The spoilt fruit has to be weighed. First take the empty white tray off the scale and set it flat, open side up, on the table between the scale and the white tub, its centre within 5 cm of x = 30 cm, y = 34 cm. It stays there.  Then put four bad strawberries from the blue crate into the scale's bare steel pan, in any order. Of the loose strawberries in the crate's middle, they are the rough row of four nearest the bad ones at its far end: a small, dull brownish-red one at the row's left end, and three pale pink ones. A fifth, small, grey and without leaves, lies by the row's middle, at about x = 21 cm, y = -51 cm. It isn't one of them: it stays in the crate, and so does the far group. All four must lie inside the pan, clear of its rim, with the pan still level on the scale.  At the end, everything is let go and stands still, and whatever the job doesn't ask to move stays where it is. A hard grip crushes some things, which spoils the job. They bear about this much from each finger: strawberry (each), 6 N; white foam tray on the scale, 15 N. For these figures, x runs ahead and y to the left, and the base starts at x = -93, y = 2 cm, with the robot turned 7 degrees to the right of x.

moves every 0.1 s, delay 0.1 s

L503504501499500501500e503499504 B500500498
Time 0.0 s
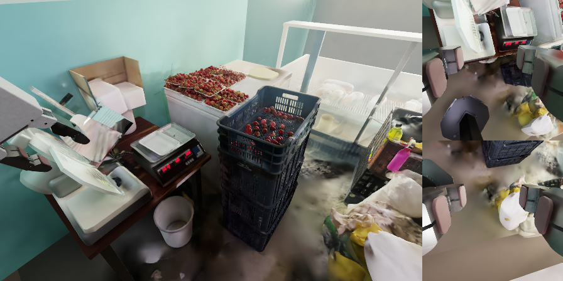C539 R629588298500595531578480560101e687531233 L399592349503585553578465552102e329542286 E500539

L510513505497499502500e513496515
L521526508494498504500e527494529
L532538509491497506500e542492541
L539548509491497509500e555494547
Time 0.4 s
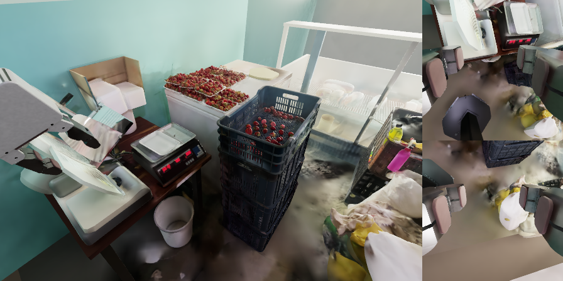C539 R629588298500595531578480560101e687531233 L407601352497588546578473557102e339540296 E500539

L542555506492498511500e565498548
L544559502493498512500e571504544
L543557498495499512500e574509538
L539553495497500511500e571512529
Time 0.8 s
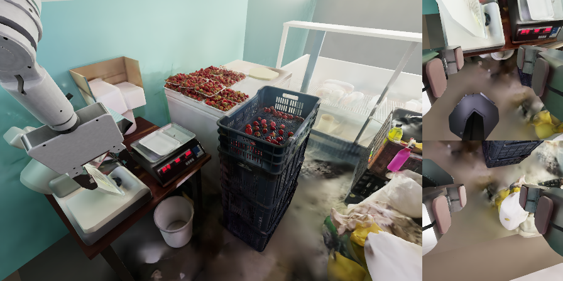C539 R629588298500595531578480560101e687531232 L425624354481590538578491561102e365540312 E500539

L533545494499500509500e563513521
L525534494500500508500e550512513
L515521495500500505500e532508507
L506509498e512504502
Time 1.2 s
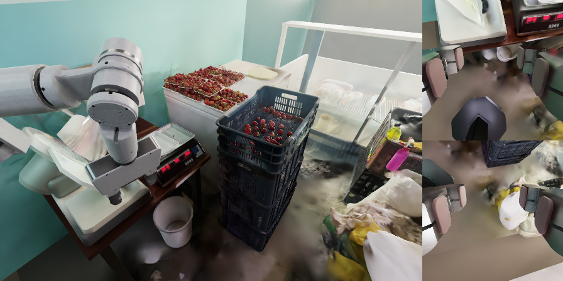C539 R629588298500595531578480560101e687531233 L437639352471588538579499561102e385544319 E500539

L501502500
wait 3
B505500500
B510499500
B515499501
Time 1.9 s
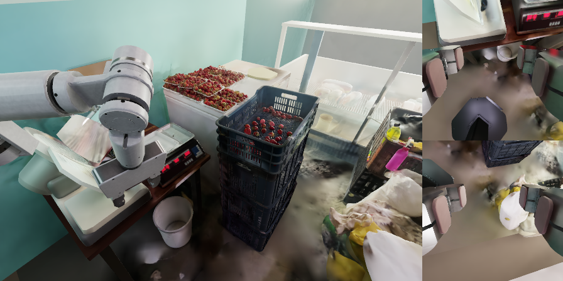C539 R629588298500595531578480560101e687531234 L437639352471588538579499562102e388544321 E500539

B518498500
B519498500
B519498501
B519498501
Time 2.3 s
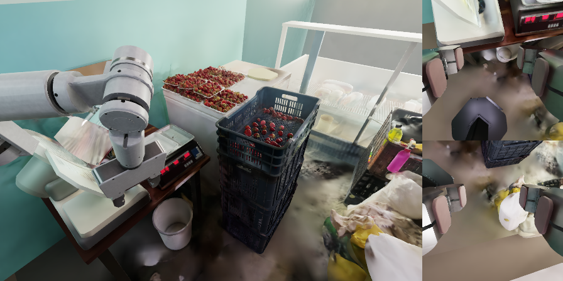C538 R629584304500595531578480560101e686527238 L437635358471588538579500561102e388540326 E500539

B519498500
B519497500
B519497501
B519497501
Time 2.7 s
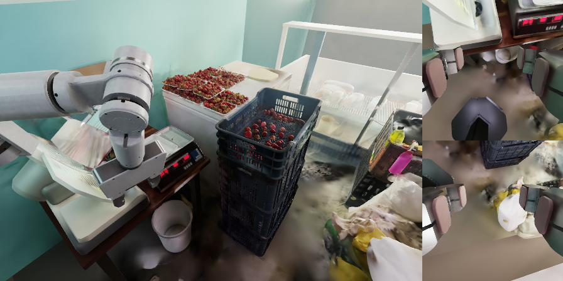C538 R630585306500595531578480559101e688527240 L439636361471588538579500561102e389541329 E500539

B520497500
B520498500
B520498501
B519498500
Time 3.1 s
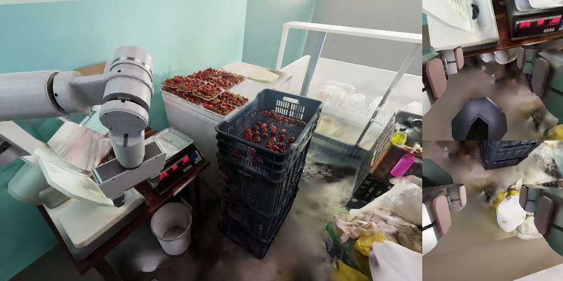C538 R629588301500595531578480559101e686530235 L437639356471588538579500561102e388544324 E500539

B519497500
B519497501
B519497501
B519497500
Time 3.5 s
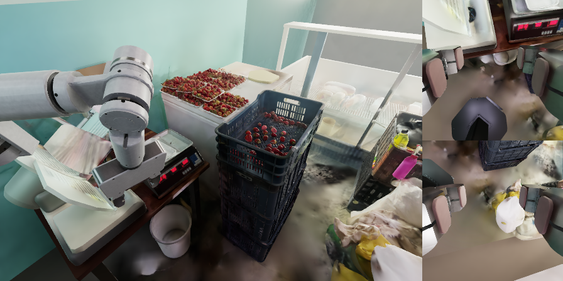C538 R631587302500595531578480559101e688529235 L439638357472588538579500561102e390543326 E500539

B519497500
B519498500
B519498501
B520498500
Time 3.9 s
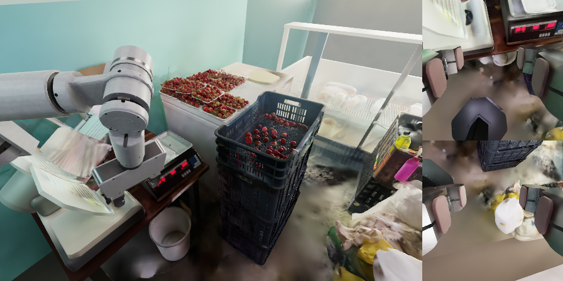C538 R631588300500595531578480560101e689531235 L439639354471588537579500562102e390544322 E500539

B520497500
B520497501
B519497501
B519497500
